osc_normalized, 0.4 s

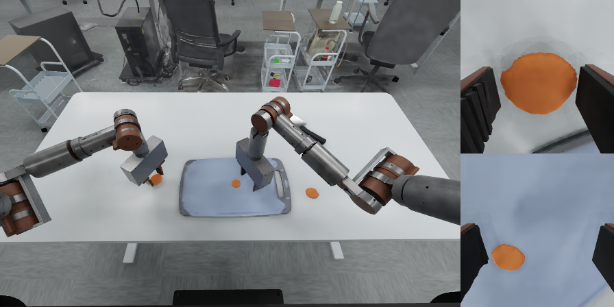R 551 -78 52, 0 2 -100, -86 -51 -1, 69. L 568 266 40, -1 0 -100, 87 -50 -1, 47. Base. Head 0 53. Camera 156 3 724, 60 -1 -80, -1 -100 1

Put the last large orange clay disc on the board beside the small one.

[-0.074, -0.657, -0.015, -0.003, 0.000, -0.005, -0.90, -0.017, -0.326, 0.030, 0.011, -0.003, 0.122, -0.15, 0.000, 0.000, 0.000, 0.000, 0.000]
